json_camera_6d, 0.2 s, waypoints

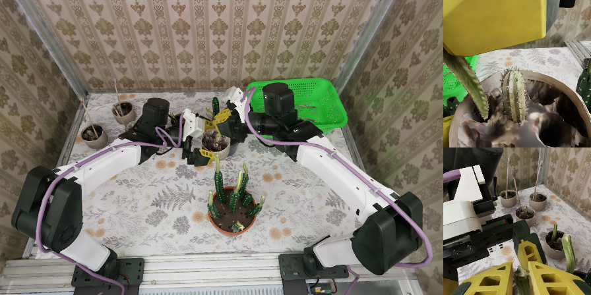R -11 -74 681, -88 -11 45, 37 -77 53, 10. L -22 -14 725, 97 13 23, 1 85 -53, 83. Camera 840, 2 -54 -84
{"right": {"position": [-0.011, -0.074, 0.681], "rotation": [-0.287, -0.632, -0.720, 0.367, -0.767, 0.527], "gripper": 0.010}, "left": {"position": [-0.022, -0.014, 0.725], "rotation": [0.259, -0.514, -0.818, 0.014, 0.849, -0.528], "gripper": 0.083}}

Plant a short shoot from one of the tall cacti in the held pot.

{"right": {"position": [-0.010, -0.069, 0.693], "rotation": [-0.302, -0.650, -0.698, 0.376, -0.754, 0.539], "gripper": 0.006}, "left": {"position": [-0.022, -0.014, 0.725], "rotation": [0.258, -0.512, -0.819, 0.014, 0.850, -0.527], "gripper": 0.072}}
